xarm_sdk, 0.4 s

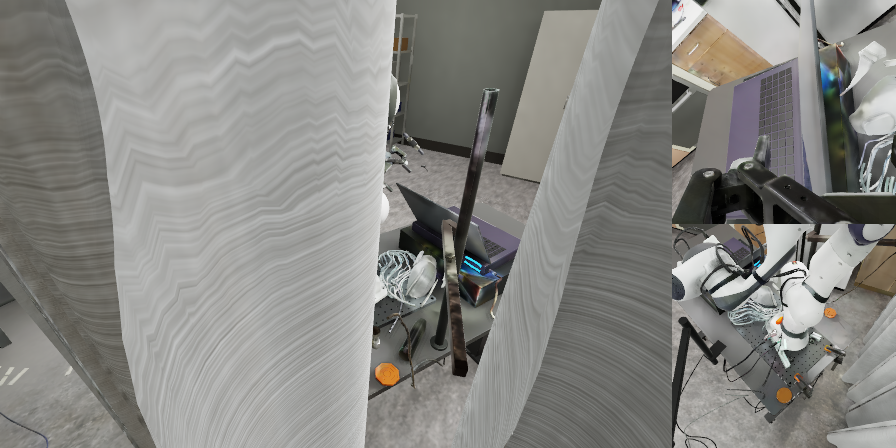R -293 -106 350, -47 65 -59, 81 6 -59, 87. Camera 391 693 805, -41 -75 -52, -88 48 0
arm.set_servo_cartesian([-293.2, -105.8, 349.7, -135.3, -33.7, 65.1])
arm.set_gripper_position(848)

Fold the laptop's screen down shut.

arm.set_servo_cartesian([-301.2, -94.6, 339.8, -135.2, -33.7, 65.2])
arm.set_gripper_position(734)
